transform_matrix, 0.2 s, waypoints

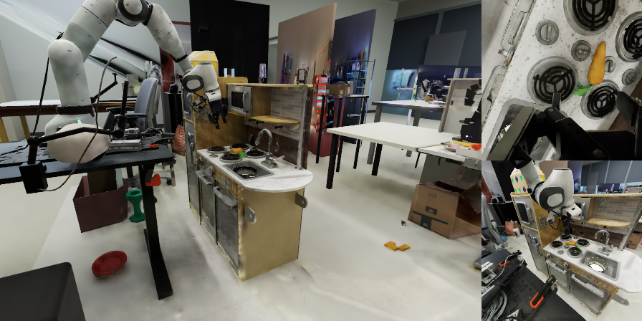R 674 36 262, 28 13 -95, 80 51 31, 66. Camera 190 -1279 508, 40 86 -31, 91 -42 0
matrix: -0.522 0.804 0.285 0.674 0.852 0.508 0.128 0.036 -0.042 0.309 -0.950 0.262; gripper: 0.066

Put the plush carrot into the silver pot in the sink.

matrix: -0.466 0.831 0.303 0.701 0.884 0.448 0.131 0.045 -0.026 0.329 -0.944 0.232; gripper: 0.067
